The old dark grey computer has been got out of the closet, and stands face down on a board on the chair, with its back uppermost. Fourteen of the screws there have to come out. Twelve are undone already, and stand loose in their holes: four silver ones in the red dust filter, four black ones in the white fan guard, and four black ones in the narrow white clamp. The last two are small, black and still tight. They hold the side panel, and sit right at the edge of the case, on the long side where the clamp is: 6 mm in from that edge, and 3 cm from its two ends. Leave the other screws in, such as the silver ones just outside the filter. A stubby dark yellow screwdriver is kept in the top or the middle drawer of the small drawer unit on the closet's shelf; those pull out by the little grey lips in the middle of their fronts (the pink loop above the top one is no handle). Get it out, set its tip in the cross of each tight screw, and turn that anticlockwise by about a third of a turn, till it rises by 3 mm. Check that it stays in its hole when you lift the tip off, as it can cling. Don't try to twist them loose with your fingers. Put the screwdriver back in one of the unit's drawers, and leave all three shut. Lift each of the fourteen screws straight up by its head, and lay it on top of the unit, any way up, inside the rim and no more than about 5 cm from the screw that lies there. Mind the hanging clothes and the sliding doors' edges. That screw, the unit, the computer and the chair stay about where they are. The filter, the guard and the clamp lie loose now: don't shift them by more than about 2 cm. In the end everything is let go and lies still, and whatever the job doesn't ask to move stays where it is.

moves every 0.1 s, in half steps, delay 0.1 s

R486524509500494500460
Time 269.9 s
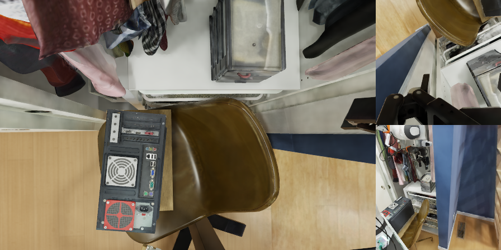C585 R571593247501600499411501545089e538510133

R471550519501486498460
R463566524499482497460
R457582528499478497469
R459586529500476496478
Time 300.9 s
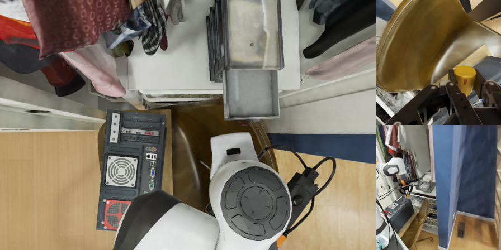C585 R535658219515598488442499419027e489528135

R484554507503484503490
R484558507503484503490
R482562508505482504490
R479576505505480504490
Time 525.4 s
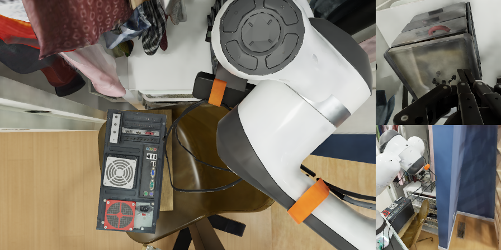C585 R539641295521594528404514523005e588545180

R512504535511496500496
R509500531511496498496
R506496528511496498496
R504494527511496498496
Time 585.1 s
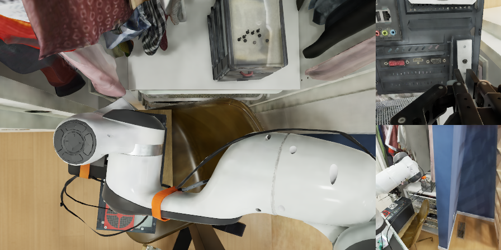C585 R466700252500600509401499512013e563577210

R481530495499494497500
R487522495
R494512498
R504504501
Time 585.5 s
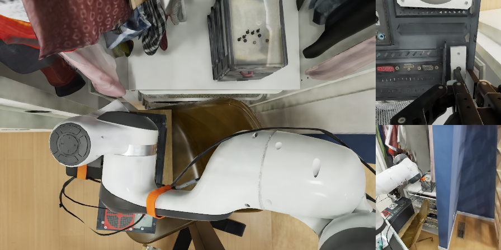C585 R462704251500600508400499509013e561580211

R507496503
R508494501
R504492500
R503492497
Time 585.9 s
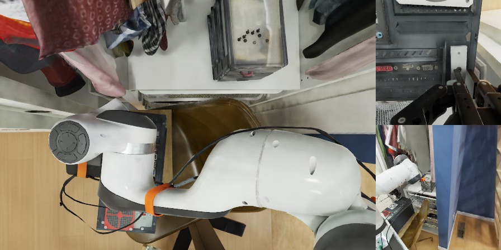C585 R463704251501600508400500509013e560581211

R503492497
R503492497
R503494497
R503494497
R504496495
R504496495
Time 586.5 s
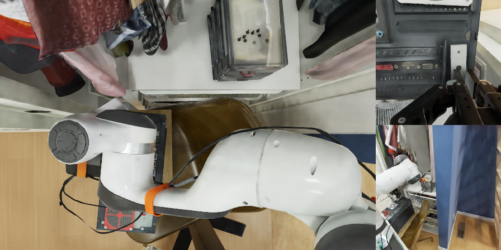C585 R463704252501600508400500509013e560581211

R504498495
R504498495
R503498497
hold
hold
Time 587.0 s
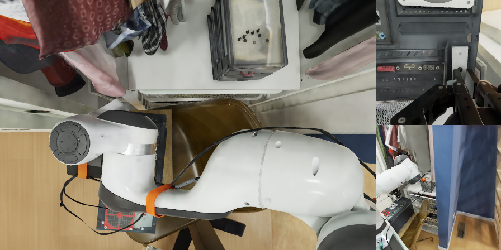C585 R463704251501600508400500509013e561581211

hold
hold
hold
hold
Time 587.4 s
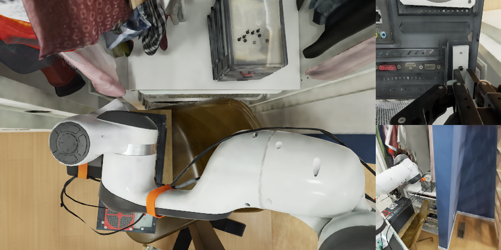C585 R464703251501600508400501509013e561580211

hold
R497504497
R497506492
R498508493
R498508495
R498510499
R498512499
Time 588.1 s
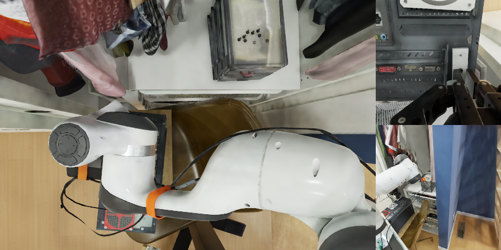C585 R464704250501600508400501509013e561580211

R500514500
R500516500
R499516502
R499516502
R497516503
R497514503
R497514503
R495514502
R495514502
R494512504
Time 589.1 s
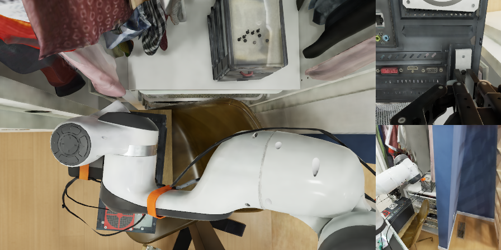C585 R465705250502600508400501509013e561580211

R492510503
R490508505
R489506506
R492504505
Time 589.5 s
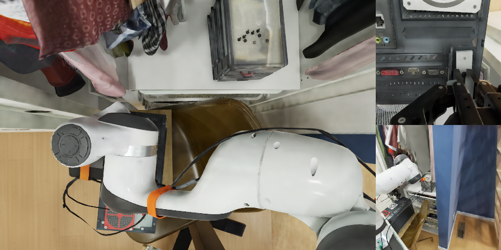C585 R464705250502600508400502509013e561581211

R493504506
R497502503
hold
hold
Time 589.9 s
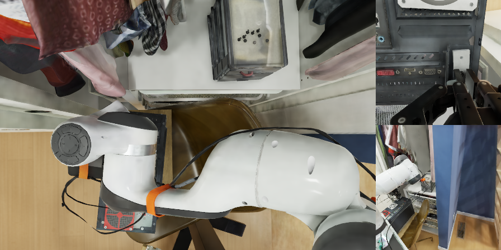C585 R463706250501600508400501510013e560581211

hold
hold
R500500500500500500487
R500500500500500500487
R502500501500500500491
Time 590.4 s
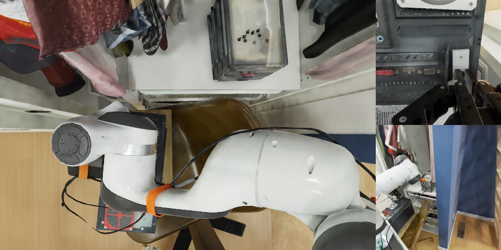C585 R463706251501600508400500509006e560581211

R501500498500500500495
R501500498500500500495
R501500498500500500495
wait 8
R503498499
R503496499
R503494497
R505492498
R506490496
R506486496
R506484496
R506480496
R506476496
R506472496
R506460496
R506450496
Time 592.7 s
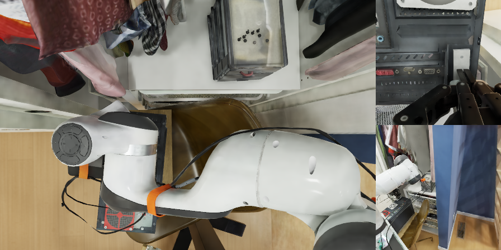C585 R463705251500600508400500510006e561581211

R543428489501500498495
R581412480504500495495
R617392479505502491495
R639378478509502488495
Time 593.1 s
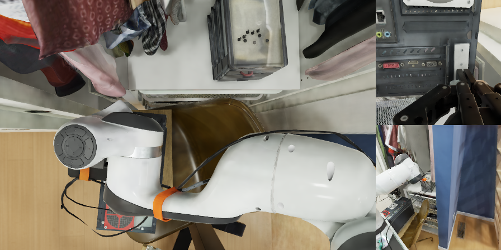C585 R468697251499599510401497511006e567576208

R610402480507502488495
R608396486506500485495
R604390493506500483495
R608374509508500484495
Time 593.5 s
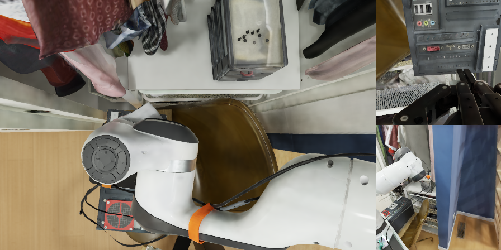C585 R482685251500599514401499514006e579564199

R618362522509500482495e543386405
R596396513506500483495
R594398517507500481495
R592396523505500481495
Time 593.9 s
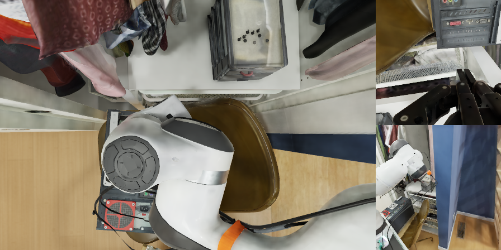C585 R495669256503598520401500516006e586554189

R597382537507500481495
R605372551507500481495
R610372559509500482495
R609376568507502481495
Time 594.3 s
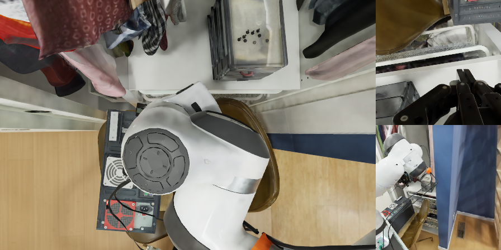C585 R507654264508597525402503517006e590547180

R609384578507502481495
R608388587507502481495
R599410583506502483495
R590428578504502484495
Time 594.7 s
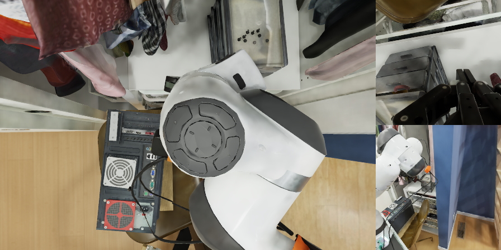C585 R522641277513594531402507520006e592544174

R583442568503502486495
R564456550501502487495
R566478547500502489495
R564494544500502489495
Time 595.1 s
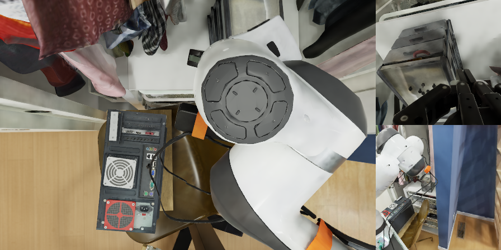C585 R530636285515593533403508521006e592543173

R564502544501502487495
R556502545502500490495
R542498542501498492495
R531496537502496494495
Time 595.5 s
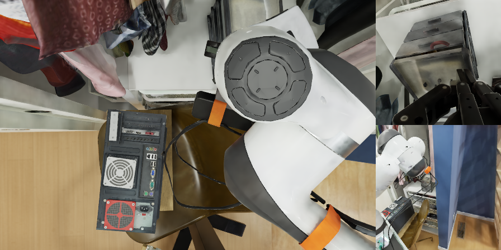C585 R539639289519593532404512524006e592544174

R524498533501496496495
R520500527
R519502524
R517502524
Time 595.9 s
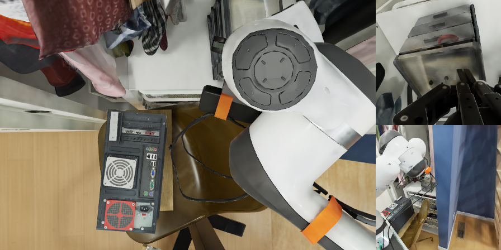C585 R541641291520592533404512524006e592545175

R517502524
R517502524
R513498522
R510492519
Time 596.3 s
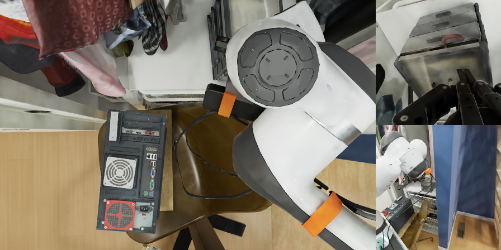C585 R543643292520592533404512524006e593546176

R506490517
R506488517
R505486515
R507488516
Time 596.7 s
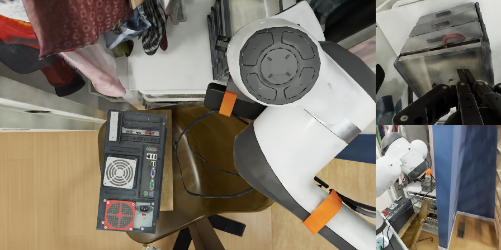C585 R543643293520592533404512523006e593547176

R506490513
R503492508
R501496503
hold
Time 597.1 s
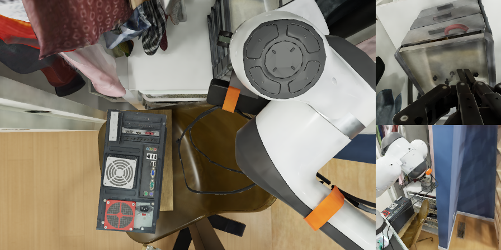C585 R544641295520592534403513522006e593547176

hold
R501502496
R501502496
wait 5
R499500497500500500514
R501498498501500498507
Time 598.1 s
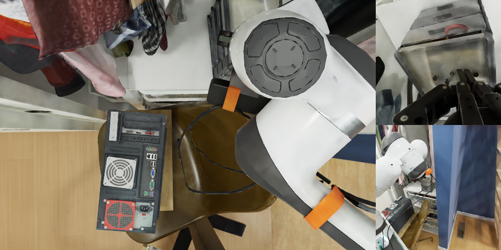C585 R544642295520592534403513522006e593547176

R501498498501500498506
hold
hold
hold
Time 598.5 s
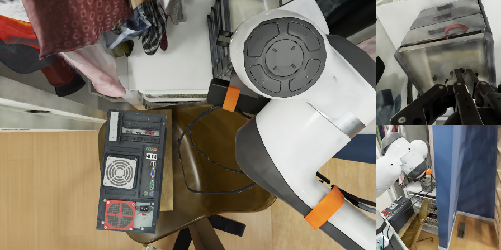C585 R544642295520592534403513522012e592546176

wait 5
R479478471498500499500
R458458443
R443454420495500502500
R445458408493502502500
R453470405494502500500
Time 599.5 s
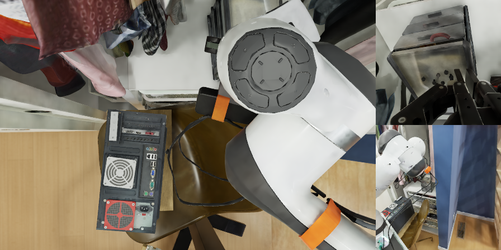C585 R535636287517593533403512519012e592543173

R472482427
R472492429496504500500
R468498428495504502500
R457498421496504505500
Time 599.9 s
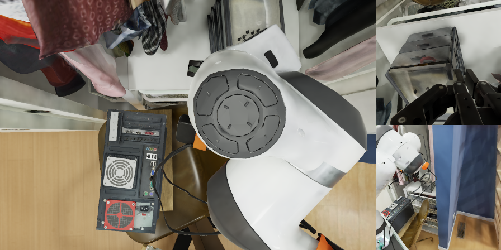C585 R528636277517594530402512518012e591539170

R468494438
R466498438497504503500
R465504435
R456508430497502503500
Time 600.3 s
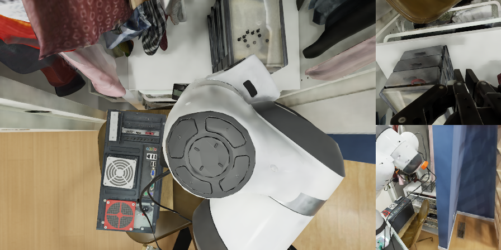C585 R522639267516595527402512517012e591538168

R466502444
R466504444499502504500
R464508443498504506500
R455512438498504506500
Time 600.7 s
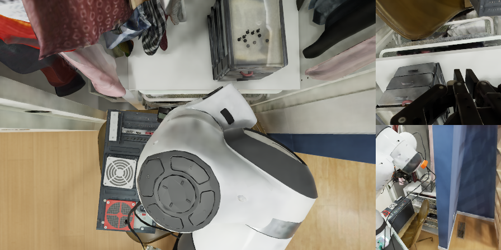C585 R515643257515596525402512516012e590538167

R462506453500502506500
R456508453500502506500
R450512453502502507500
R441520447501500509500
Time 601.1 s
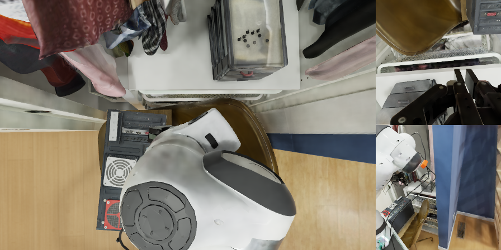C585 R511648247515596522402512516012e590537168

R446512462503500510500
R445516464503500510500
R443522465503500510500
R437530459503500510500
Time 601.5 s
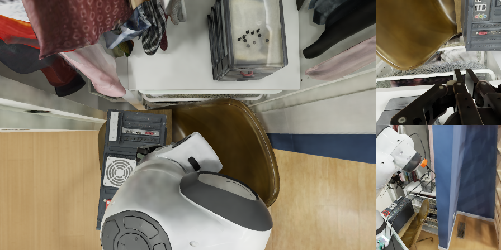C585 R505652238514597519402511515012e589537170

R444522472503500510500
R442526471505498510500
R441528471505498510500
R435536462505498510500
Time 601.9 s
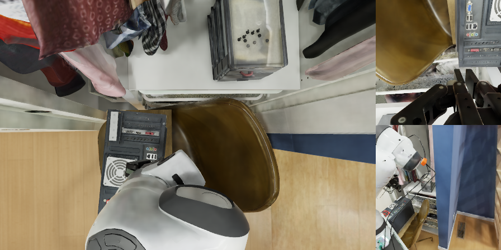C585 R499658230513598516402510515012e586538173

R442526471505498510500
R439528470505498510500
R435532469503498510500
R430540460502496511500
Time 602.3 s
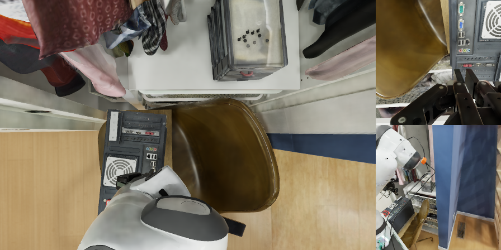C585 R494665222512598515402510514012e582539178

R437530469502496511500
R436532467502496511500
R431534463502498511500
R425542454501498513500
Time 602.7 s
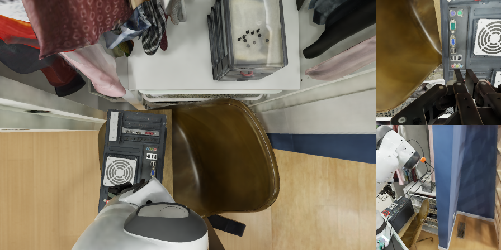C585 R488671216511598513401509513012e577540184

R431532463501498513500
R426536459499496515500
R423540455497496514500
R415548448496496516500
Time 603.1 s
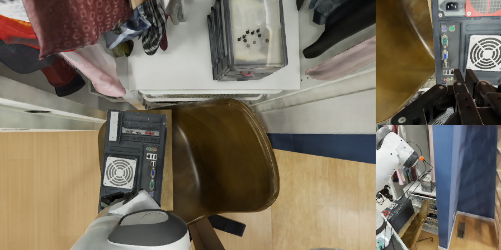C585 R483678209511599513401509512012e571543190

R420538457496498516500
R414540456495498518500
R410542455494498517500
R406550449494498517500
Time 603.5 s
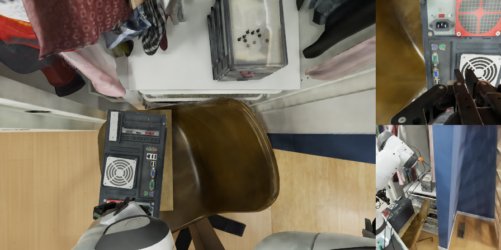C585 R477684202509599512401508511012e565547196

R415542454494498517500
R412544451492498516500
R409548448492498514500
R403554441492498514500
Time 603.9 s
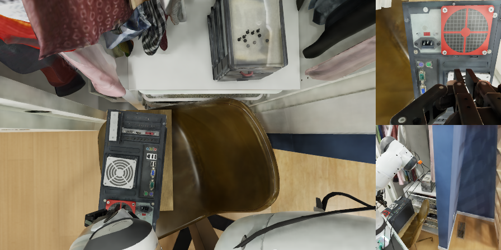C585 R471690196507599511401506510012e559553202

R412544449492498514500
R413542447493498512500
R416540451494500510500
R421538455495500509500
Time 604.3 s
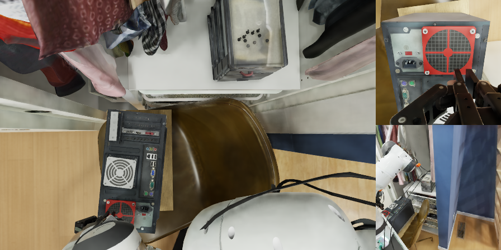C585 R463696191504600509401504509012e552560207

R425536456495500509500
R434530460497500507500
R449530472497500507500
R460530480497500507500
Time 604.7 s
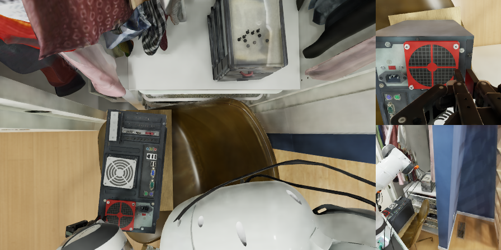C585 R457700187503600508400503509012e547565210

R468530488496500505500
R470528489496500505500
R469522486495500507500
R469522481497498507500
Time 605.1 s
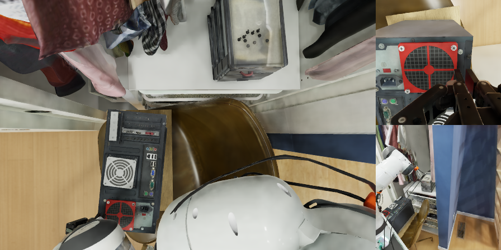C585 R457702189504600508401503511012e546567211

R468524477497496507500
R469526475498496506500
R467522474496498505500
R467516474495498507500
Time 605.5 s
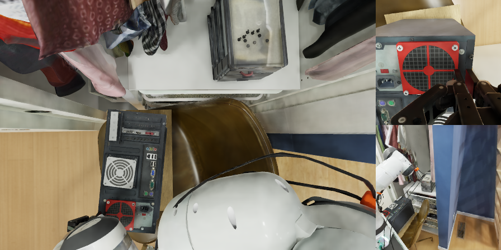C585 R457705189504600508401503510012e546569211

R466512476497498507500
R469510475497498507500
R471508476497498507500
R471508474496498505500
